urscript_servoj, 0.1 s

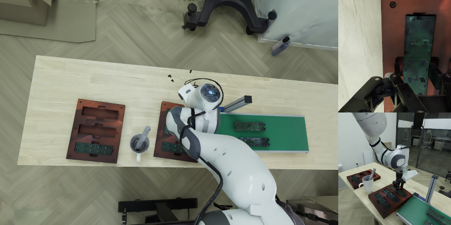R joints -5 47 1 -101 -1 148 -84, 647 -49 54, 0 0 -100, -99 16 0, 46. Camera 454 204 1004, 20 -18 -96, -3 -98 18
servoj([-0.0909, 0.8150, 0.0133, -1.7642, -0.0217, 2.5904, -1.4683])
rq_move(121)

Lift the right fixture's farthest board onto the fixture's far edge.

servoj([-0.0898, 0.8176, 0.0127, -1.7789, -0.0224, 2.6105, -1.4668])
rq_move(119)
